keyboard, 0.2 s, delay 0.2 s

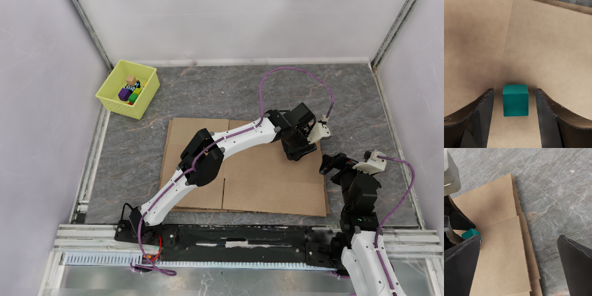R 335 860 403, 13 24 96, 90 38 -21, 85. L 223 932 475, 54 84 6, 14 -2 -99, 45. Camera 977, -4 88 47, 100 4 0

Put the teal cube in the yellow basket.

-
